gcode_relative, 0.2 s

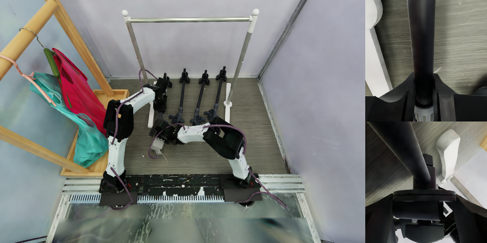R 323 102 51, 53 46 -71, 17 76 62, 74. L 434 107 31, 33 -3 -94, -11 -99 -1, 20. Camera -111 -19 849, 49 0 -87, -3 -100 -1

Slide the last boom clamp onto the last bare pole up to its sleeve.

T1 G91 G1 X0.0 Y-0.3 Z-5.0 A-0.2 B-1.0 C0.0 S33.2
T2 G91 G1 X0.1 Y0.3 Z-3.6 A-0.3 B-0.9 C0.0 S0.0
